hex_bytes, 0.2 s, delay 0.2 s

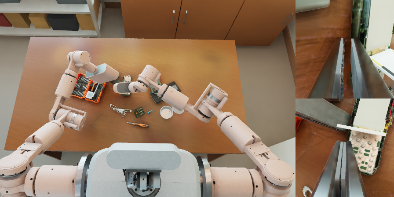R -121 1173 528, -30 87 38, 95 25 19, 0. L -154 1228 576, 58 81 -3, 81 -58 -4, 5. Camera 1246, 1 93 37, 100 -1 0

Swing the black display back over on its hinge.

800800800800800800FFF7EB7F980C800800800F21
